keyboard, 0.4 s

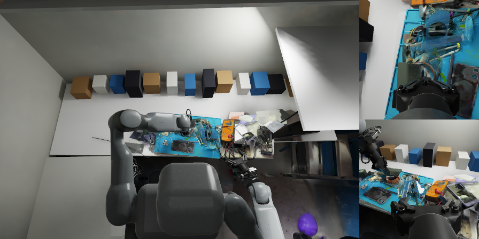R 299 1175 274, -25 57 78, 95 2 30, 89. L 37 1284 460, 16 96 23, 10 22 -97, 1. Camera 1382, -1 92 39, 100 1 0

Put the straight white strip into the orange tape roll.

L> f21 w1 x1
